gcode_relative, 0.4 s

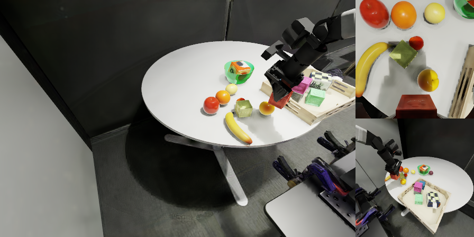R 357 -4 142, 38 12 -92, 33 -94 2, 50. Camera 37 514 559, 67 -23 -71, -40 -91 -8

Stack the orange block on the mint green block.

G91 G1 X-2.1 Y-103.3 Z34.8 A-1.1 B3.8 C7.1 S8.4
